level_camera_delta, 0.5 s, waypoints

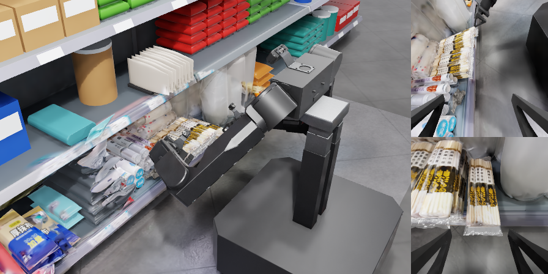R 119 1231 1890, -65 60 47, 59 0 81, 80. L -100 1077 1461, 30 57 76, 76 34 -55, 96. Base. Camera 1325, 0 56 83, 100 0 0

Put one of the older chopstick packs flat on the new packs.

R502522508499501498501 L500500500500500500501
